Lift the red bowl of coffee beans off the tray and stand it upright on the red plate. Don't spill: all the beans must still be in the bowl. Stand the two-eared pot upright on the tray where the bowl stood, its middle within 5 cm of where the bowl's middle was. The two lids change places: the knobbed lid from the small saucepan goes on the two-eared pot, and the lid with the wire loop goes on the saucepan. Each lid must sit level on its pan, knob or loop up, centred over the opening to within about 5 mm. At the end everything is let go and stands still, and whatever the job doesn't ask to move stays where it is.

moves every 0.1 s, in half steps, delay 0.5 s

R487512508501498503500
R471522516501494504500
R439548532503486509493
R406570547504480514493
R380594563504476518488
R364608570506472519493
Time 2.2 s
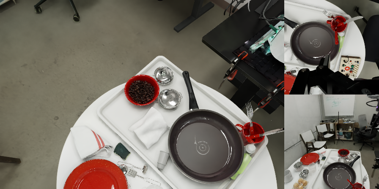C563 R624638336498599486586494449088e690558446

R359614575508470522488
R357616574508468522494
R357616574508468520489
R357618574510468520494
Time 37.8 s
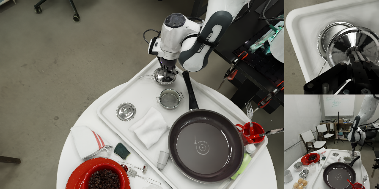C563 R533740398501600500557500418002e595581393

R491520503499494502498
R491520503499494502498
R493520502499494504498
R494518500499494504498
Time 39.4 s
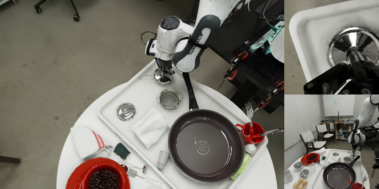C563 R531748402501600500558500419002e590587395

hold
R502498501500500500514
R502498501500500500509
R502496501500500500507
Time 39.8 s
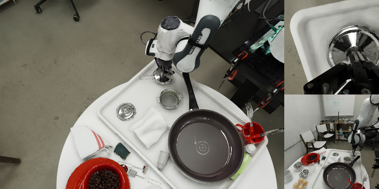C563 R530748402500600500559500419002e590588396

R502492501
R502482501
R502472501
R503456499
R504440499
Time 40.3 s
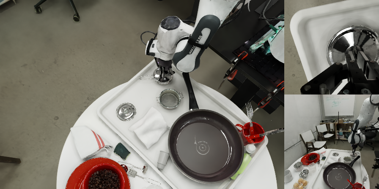C563 R530748402500600500559500419011e590588396

R511428479501510498500
R520420460503520497500
R531432413503542497506
R540446374504560495506
R548464345506574496508
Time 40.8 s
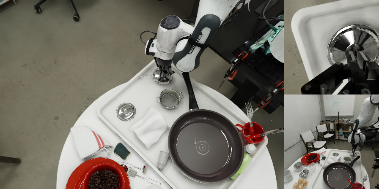C563 R529746402499600500558500419011e591586395

R550478333506580496500
R545496348508580496506
R538514369507576498500
R523526413507562498500
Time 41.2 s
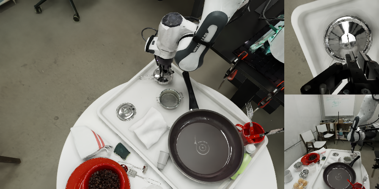C563 R529738393498600500546501411017e596581388

R508532444505550497500
R498524476504532495500
R491512495504522495500
R491502501501514496500
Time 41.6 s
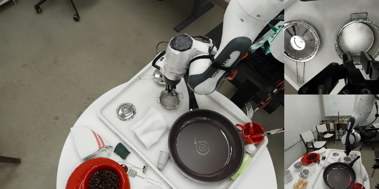C563 R536737367499600503511503401024e604581372

R494496500501510496500
R497494495501508496500
R501494492501506496500
R500496494
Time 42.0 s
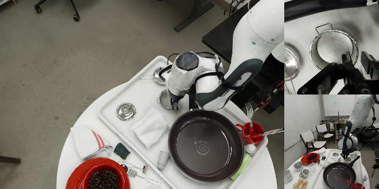C563 R538741361499600505493505400024e607584364

R502498494
hold
hold
hold
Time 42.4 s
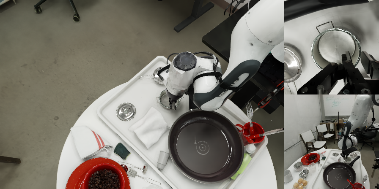C563 R537741361500600505490505401024e607585363

hold
hold
hold
hold
